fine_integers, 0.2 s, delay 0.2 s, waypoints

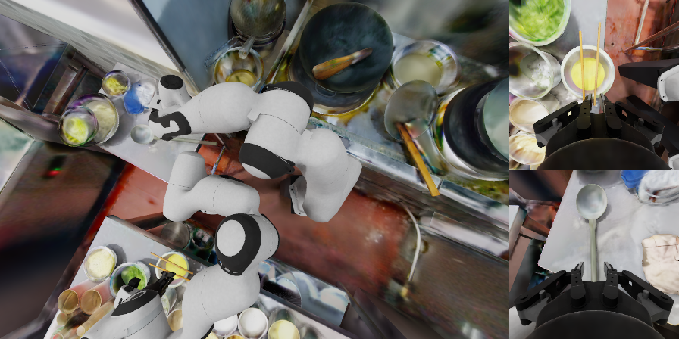R 285 418 114, -15 44 -88, 96 -14 -23, 42. L -407 384 134, -1 -3 -100, 94 -33 0, 18. Camera -8 -32 864, 12 7 -99, 1 -100 -7
28515,41791,11431,-20665,-16971,-2352,4193,-40685,38385,13444,25485,18067,-348,1775

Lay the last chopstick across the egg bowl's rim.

28388,41500,11644,-20632,-17046,-2378,4209,-40811,38377,13434,25458,18107,-359,1774
